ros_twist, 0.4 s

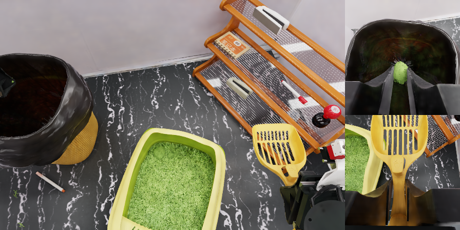R 173 -244 298, 75 -12 -65, -16 -99 0, 23. L 504 316 340, 80 -13 -58, -16 -99 0, 24. Camera 150 -7 743, 44 -7 -89, -17 -98 -1

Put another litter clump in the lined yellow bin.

right_twist: {linear: {x: 0.000, y: 0.000, z: 0.000}, angular: {x: 0.00, y: 0.00, z: 0.00}}
right_gripper: {position: 0.000}
left_twist: {linear: {x: 0.012, y: -0.004, z: -0.194}, angular: {x: 0.07, y: 0.43, z: 0.02}}
left_gripper: {position: 0.050}
